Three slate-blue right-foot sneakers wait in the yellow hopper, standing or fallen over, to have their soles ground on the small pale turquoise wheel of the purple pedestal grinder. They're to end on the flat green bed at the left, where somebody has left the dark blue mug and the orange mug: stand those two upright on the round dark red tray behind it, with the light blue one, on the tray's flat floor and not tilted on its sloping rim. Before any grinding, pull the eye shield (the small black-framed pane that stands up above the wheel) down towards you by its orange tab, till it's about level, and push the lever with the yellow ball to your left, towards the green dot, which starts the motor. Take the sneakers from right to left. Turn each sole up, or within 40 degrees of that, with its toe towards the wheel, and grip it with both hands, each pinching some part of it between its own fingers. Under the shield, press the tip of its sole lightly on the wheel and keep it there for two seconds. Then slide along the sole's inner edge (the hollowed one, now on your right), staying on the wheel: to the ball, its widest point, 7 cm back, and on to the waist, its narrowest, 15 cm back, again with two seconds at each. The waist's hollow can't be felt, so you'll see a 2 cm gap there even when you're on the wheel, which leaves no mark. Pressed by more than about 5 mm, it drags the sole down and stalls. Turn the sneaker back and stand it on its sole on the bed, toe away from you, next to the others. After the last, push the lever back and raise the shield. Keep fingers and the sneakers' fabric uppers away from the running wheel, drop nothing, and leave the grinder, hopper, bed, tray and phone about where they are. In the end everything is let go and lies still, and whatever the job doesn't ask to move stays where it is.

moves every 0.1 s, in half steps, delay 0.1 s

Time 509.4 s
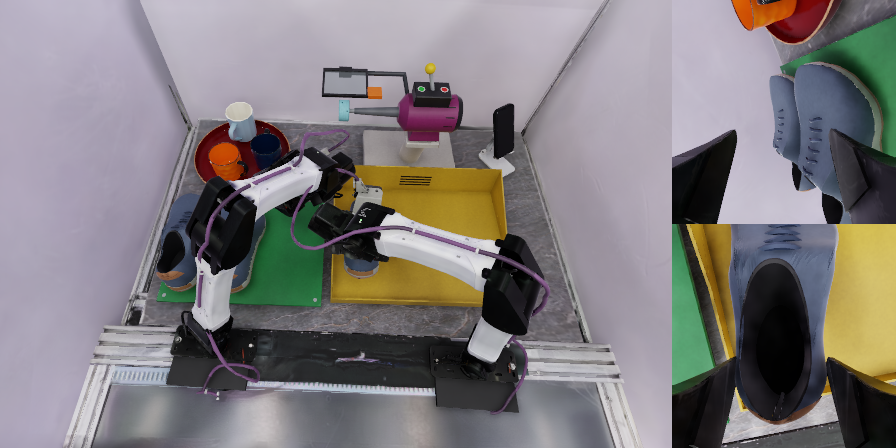C560 R520694352517581557598492482077 L456685389436555554539583461082

R501408513475476508490 L499492498
R500414516479474508490 L504494502
R501418518482472506490 L506494506502496496500
R501424518486472504490 L506496506502496496500
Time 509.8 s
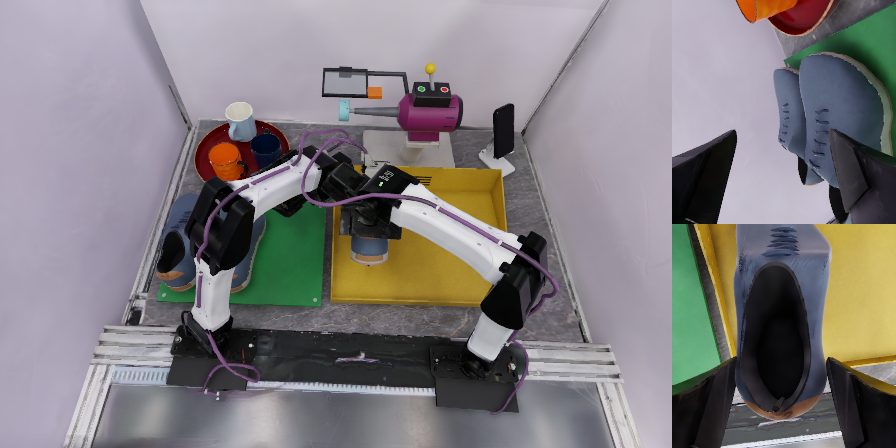C560 R524681354512588546599492489077 L455683388435555552538583459082

R499430517491472505490 L506500506
R496440514494474506490 L501508502
R490458511497480506490 L500512500
R488464514500482507490 L500512500
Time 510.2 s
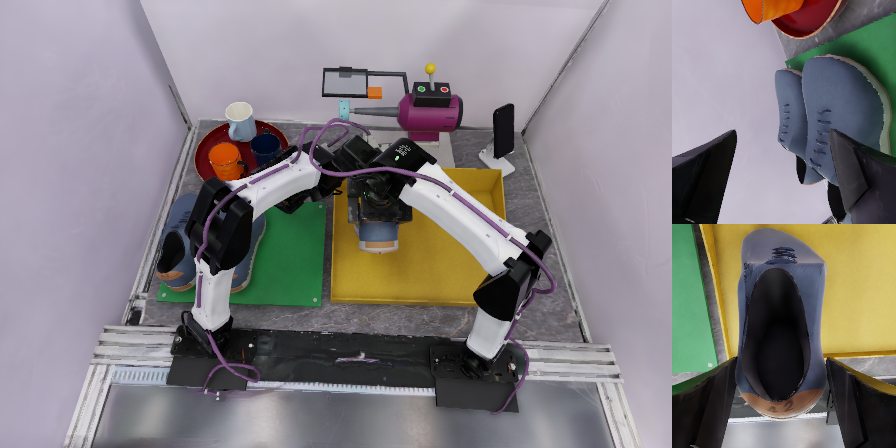C560 R527672356509591540600491499076 L456681388436555553540583462082

R484466516503484510490 L503510501
R482464520506484510490 L503506501
R482462520507486512490
R480462521509486511490
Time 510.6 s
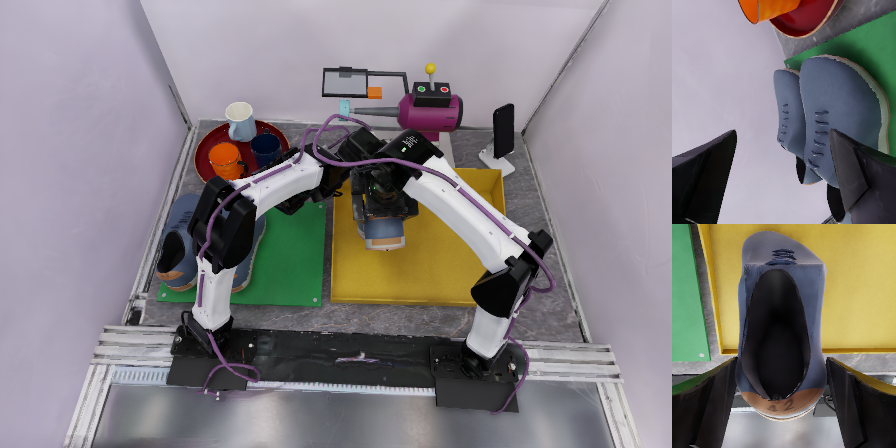C560 R529669356508592538599489504076 L456683388435555552539583460082

R478466522507488512490
R478468522507488512490
R478472522507488512490
R477476520509490511490
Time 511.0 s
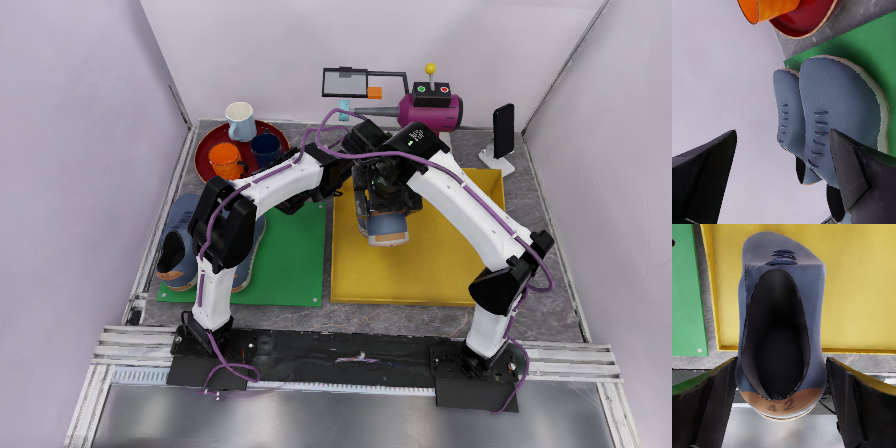C560 R530666357507592538599489507076 L456683388435555552539583460082

R473480518509492511490
R472482519510494513490
R470482520510494513490
R470482520511494514490
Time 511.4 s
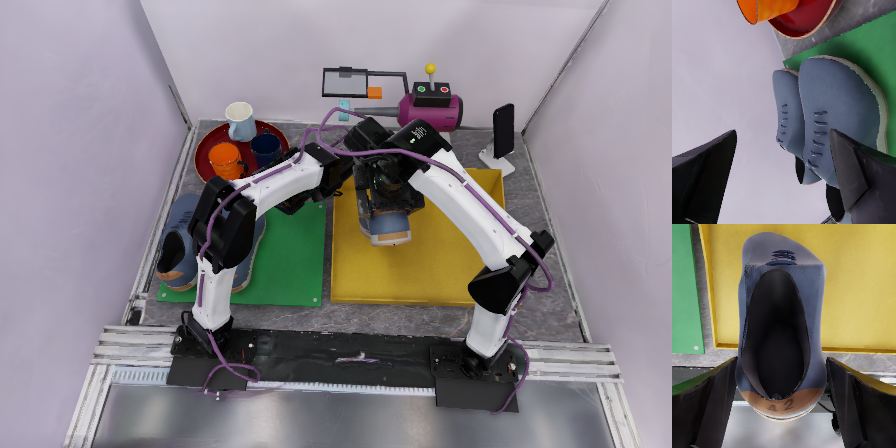C560 R531665357507593537599489509076 L456683388435556552540583460082

R470484520510494513490
R475488517509496511490
R481492511507498508490
R488496507503500505490
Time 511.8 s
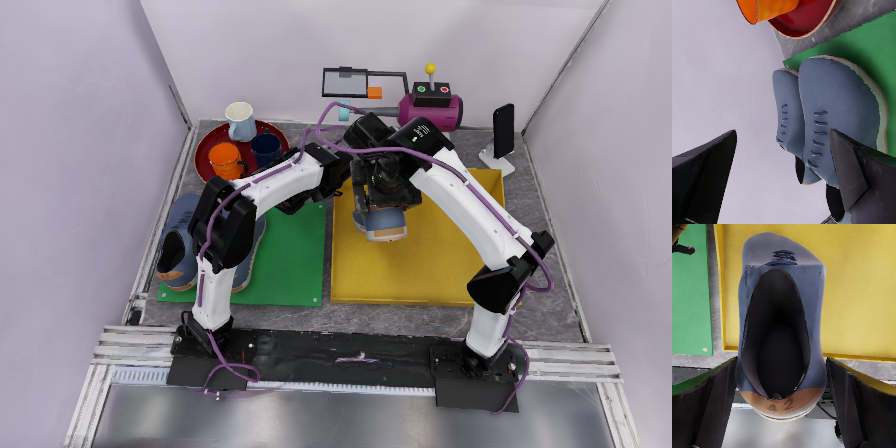C560 R529663359502592540599493511076 L456683388435556552540583460082

R494500501
hold
hold
hold
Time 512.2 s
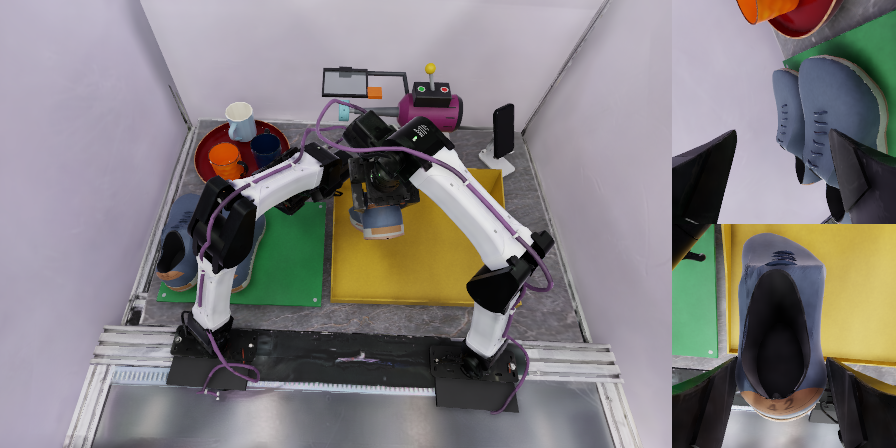C560 R527663360501591541599494511076 L456683388435556552540583460082

hold
hold
hold
hold
